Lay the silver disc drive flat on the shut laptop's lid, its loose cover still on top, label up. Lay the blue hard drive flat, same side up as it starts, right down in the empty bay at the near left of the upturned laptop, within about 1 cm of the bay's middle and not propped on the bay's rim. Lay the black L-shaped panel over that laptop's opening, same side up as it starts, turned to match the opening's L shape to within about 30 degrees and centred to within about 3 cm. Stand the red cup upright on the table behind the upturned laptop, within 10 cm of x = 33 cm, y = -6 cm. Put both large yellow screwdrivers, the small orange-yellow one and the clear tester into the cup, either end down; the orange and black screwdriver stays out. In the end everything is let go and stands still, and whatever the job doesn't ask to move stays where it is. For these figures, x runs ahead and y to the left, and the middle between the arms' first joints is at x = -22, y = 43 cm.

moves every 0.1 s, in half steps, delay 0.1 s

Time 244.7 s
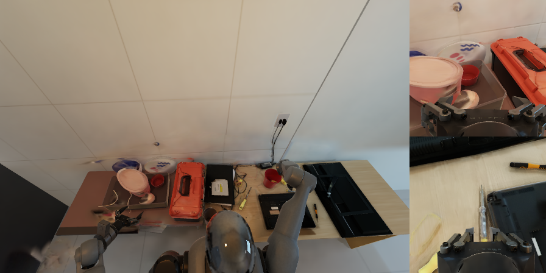C547 R665808397541591493484500401028e609677344 L398753339524556579596500471104e413726198

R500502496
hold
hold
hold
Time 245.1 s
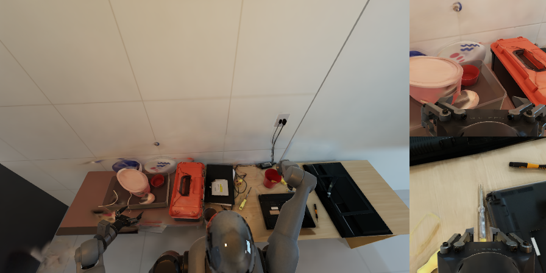C547 R665808396541591493484500401028e610679344 L398753339524556579596500471104e413726198

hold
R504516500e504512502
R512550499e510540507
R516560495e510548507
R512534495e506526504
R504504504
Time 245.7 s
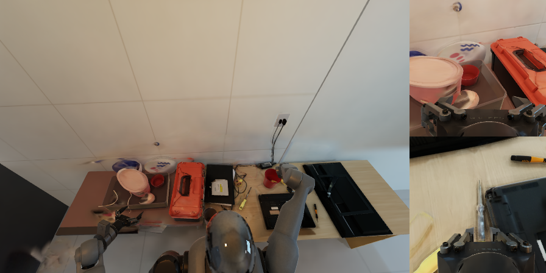C547 R667817395541591492484499401028e611684345 L398753339524556579596500471104e413726198

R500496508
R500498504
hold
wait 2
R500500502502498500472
